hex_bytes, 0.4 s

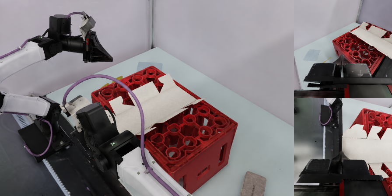R -145 590 496, -42 55 72, 77 -21 60, 1. L -136 530 851, 99 14 -2, -2 0 -100, 0. Camera 817, 0 65 76, 100 -1 0

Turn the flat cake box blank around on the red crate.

7FA80C7FE7F5804802FFF800800800800800800FFF
